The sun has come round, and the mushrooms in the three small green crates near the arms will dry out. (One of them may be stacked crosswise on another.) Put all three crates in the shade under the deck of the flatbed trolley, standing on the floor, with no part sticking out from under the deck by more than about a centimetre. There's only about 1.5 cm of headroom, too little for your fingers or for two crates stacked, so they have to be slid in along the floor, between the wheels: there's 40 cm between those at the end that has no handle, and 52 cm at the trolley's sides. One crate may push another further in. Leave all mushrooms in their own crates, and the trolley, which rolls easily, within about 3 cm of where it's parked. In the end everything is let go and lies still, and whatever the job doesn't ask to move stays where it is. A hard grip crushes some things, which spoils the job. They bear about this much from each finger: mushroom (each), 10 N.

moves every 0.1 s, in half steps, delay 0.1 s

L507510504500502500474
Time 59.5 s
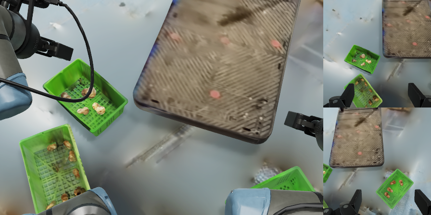C562 R575662323517586548593501464088 L435665373513588546595501470088

L513520509498502501474
L532548520496506499476
L547566529494510500492
L573596534492516500500
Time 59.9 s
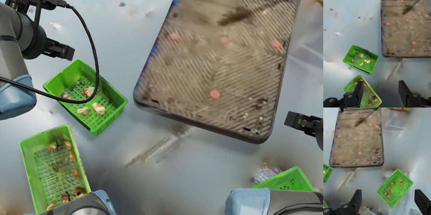C562 R575662323517586548593501464088 L439670375515588545594501467062

L588608534492518500500
L601620529490520501500
L604618524490520501500
L607618515490522501500
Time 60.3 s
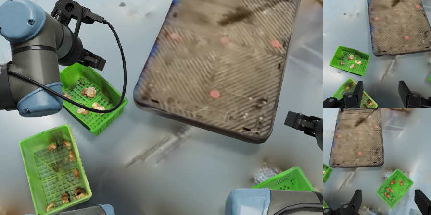C562 R575662323517586548593501464088 L455689381519590538590499457062

L609618512490520501500
L609616506490520501500
L611616505490520503500
L612614501490520503500
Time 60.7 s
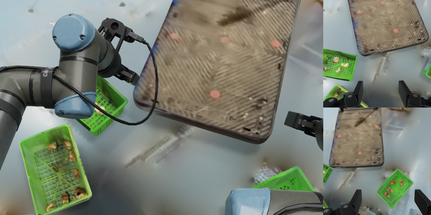C562 R575662323517586548593501464088 L474710383523593530584496445062

L612616501490518503500
L612614499490518503500
L611614497490518503500
L613612497492518502500
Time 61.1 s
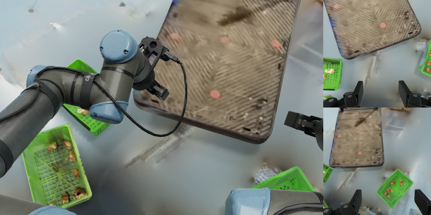C562 R575662323517586548593501464088 L495731383525595521577494436062

L615612496492516502500
L614612494493516504500
L614610492493514504500
L613610490493514504500
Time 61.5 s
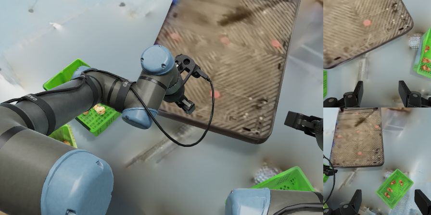C562 R575662323517586548593501464088 L516751383525596514570492429062

L615610488492514502500
L616610485495516503500
L618610483495514503500
L617608479495514503500
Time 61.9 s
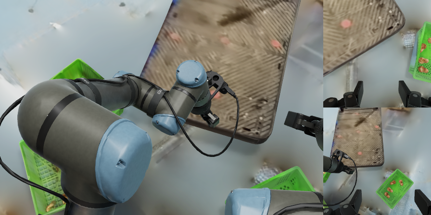C562 R575662323517586548593501464088 L536771380524597507563490423062

L616608477493514504500
L614608471495514503500
L614606469495514503500
L612606462495512503500
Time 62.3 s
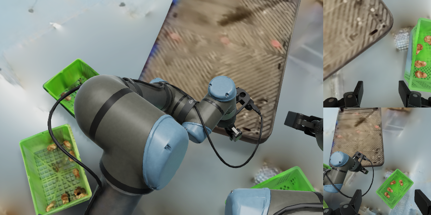C562 R575662323517586548593501464088 L558791376522598502556489418062

L613604459495512503500
L611606451493512504500
L611606450495514503500
L607602442495514503500
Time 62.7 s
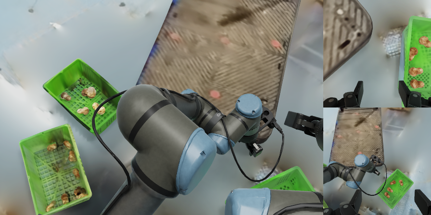C562 R575662323517586548593501464088 L578810369520598497550487414062

L608602438495514503500
L590588441495512505500
L576576444495510505500
L549550460497506503500
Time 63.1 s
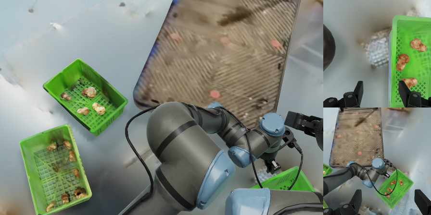C562 R575662323517586548593501464088 L596827358517598492543486411062

L534534472
L513516486
L506508492
hold
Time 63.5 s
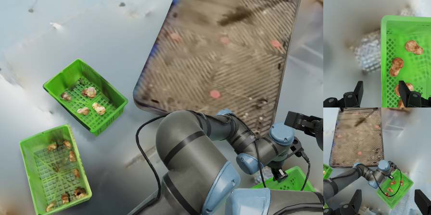C562 R575662323517586548593501464088 L602832354516598491541485410062

hold
L497510495499502502500
L493518489
L487540481496504507500
L481554474495504512500
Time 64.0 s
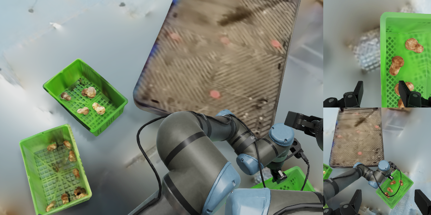C562 R575662323517586548593501464088 L601835353515598490540485410062

L481560474495504512500
L486552479498502509500
L490550484497500505500
L490548486497500505500
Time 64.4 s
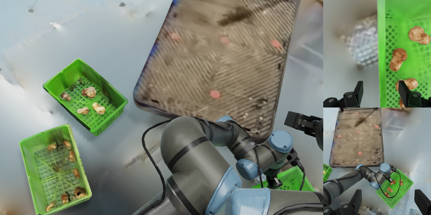C562 R575662323517586548593501464088 L598844348509599487540485409062

L491540490497500505460
L494532493499500504460
L497518497501500502460
L497508497500500500460
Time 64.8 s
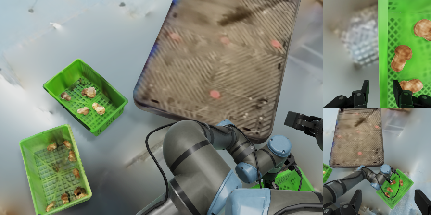C562 R575662323517586548593501464088 L597851347506599486540485410035

L500500500500500500473
L500498500500500500483
L501498502500500500488
L500500500500500500488
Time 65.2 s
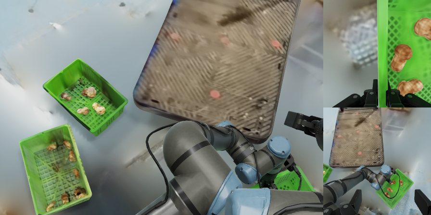C562 R575662323517586548593501464088 L597852346506599486540485410013

L501498502500500500488
hold
L501486502
L500472500
L492454494500490500490
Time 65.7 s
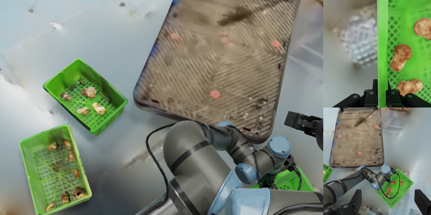C562 R575662323517586548593501464088 L597851346506599486540485410013

L484444486500480500490
L466444472502460499490
L450448462502446499490
L428468455502430499490
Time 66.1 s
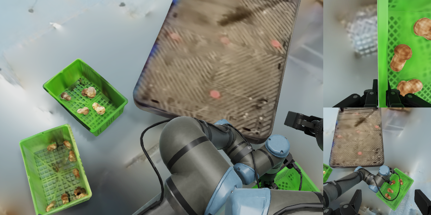C562 R575662323517586548593501464088 L592842343508599487554485417013

L418484456502424501490
L406496457502420501490
L402496458501418502490
L397482457500418500490
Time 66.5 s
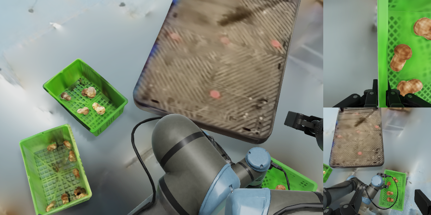C562 R575662323517586548593501464088 L577839335511599493587487452013

L397472455501418502490
L397460455502420501490
L395458456501418502490
L396458466500418500490
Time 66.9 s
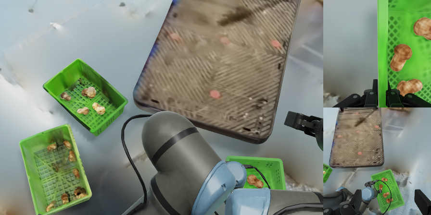C562 R575662323517586548593501464088 L557835326512599500599488501013

L396464476500418500490
L400478498501420502490
L402488512501420502490
L408508543500418500490
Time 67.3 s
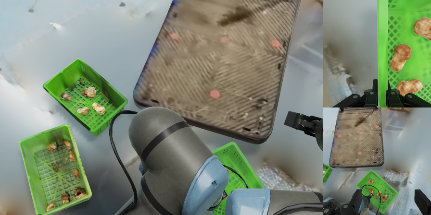C562 R575662323517586548593501464088 L538829322509599506586489550013

L411520563500418500490
L420540588500426500490
L429550598499436502490
L447554595500454500490
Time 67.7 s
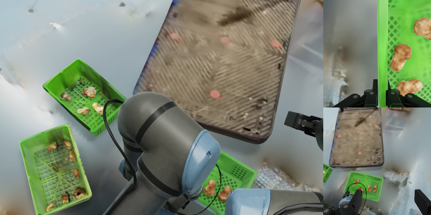C562 R575662323517586548593501464088 L523833334505599509552489585013

L460548583500466500490
L475538554500480500490
L485530535500488500490
L493516514
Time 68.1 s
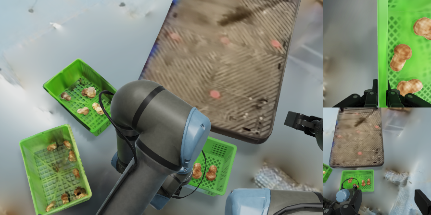C562 R575662323517586548593501464088 L516841348503599510533489594013

L497508505
L501500502
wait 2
L502512499
L506522498
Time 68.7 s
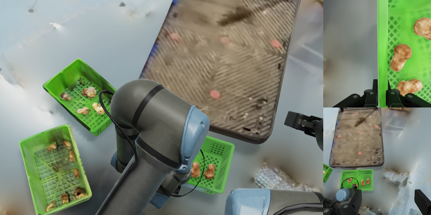C562 R575662323517586548593501464088 L515843349503599510532489594013

L506534500
L507536504
L509532518
L512524530
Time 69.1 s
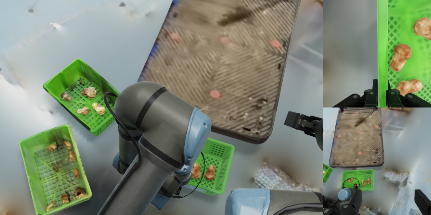C562 R575662323517586548593501464088 L516849350503599510532489594013

L513512540
L511506542
L516502554
L521500563
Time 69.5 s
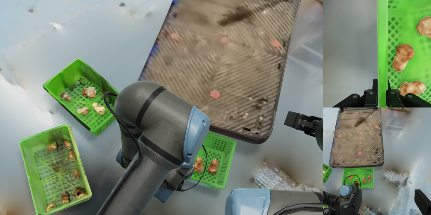C562 R575662323517586548593501464088 L519851357503599510532489594013

L527498578
L529498583
L530498589
L530498587
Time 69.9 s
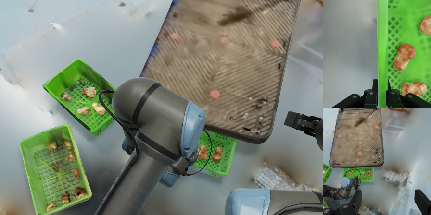C562 R575662323517586548593501464088 L524851371503599510532489594013

L527500584
L526502580
L520502559
L513502540
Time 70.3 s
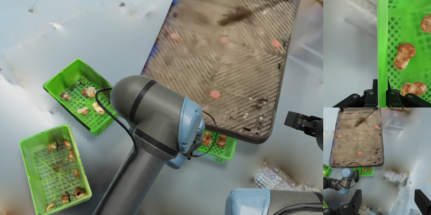C562 R575662323517586548593501464088 L529850386503599510532489594013

L505502517
L500504508
L499504498
L499504498
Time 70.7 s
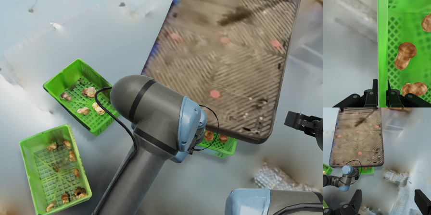C562 R575662323517586548593501464088 L530851390503599510532489594013

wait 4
L499500498498500501527
L499500498498500501527
L500498500498500501527
L501496504500498500515
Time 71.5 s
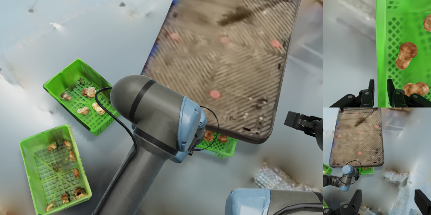C562 R575662323517586548593501464088 L530851389503600509532490594031

L501486502
L500474500
L497444495
L495422491
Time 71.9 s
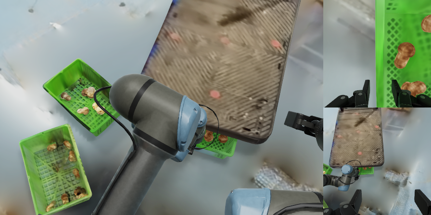C562 R575662323517586548593501464088 L530848390503600509531490594040

L485414492
L473422493500502500500
L433438497502506499500
L401444502502508501500
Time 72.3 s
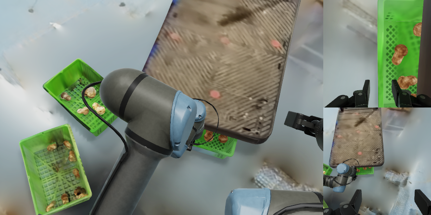C562 R575662323517586548593501464088 L526834388503600509532490594040

L369462512502510501522
L358472518501510504522
L349488524502512501520
L352492527502512501507
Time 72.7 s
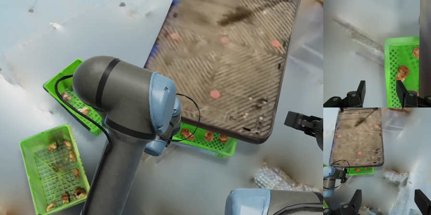C562 R575662323517586548593501464088 L503828390502599510538490592058

L353502537502514501500
L355504545503514503500
L359508554503514503500
L360512556503514503500
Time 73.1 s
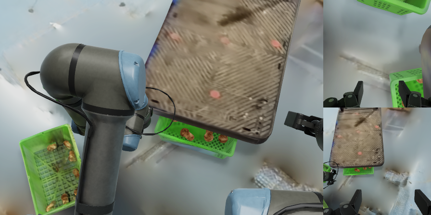C562 R575662323517586548593501464088 L476827398502599512546488588062

L364516565502514501500
L366516573502514501500
L370514578502514501500
L369514577501514502500
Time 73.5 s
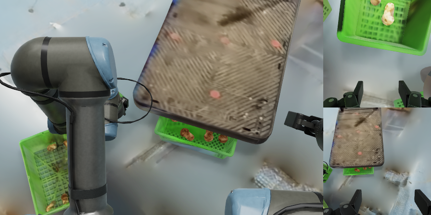C562 R575662323517586548593501464088 L451830410502599514553487584062

L371514574502512501500
L369514575502512501500
L367512569502512501500
L364510565501512502500
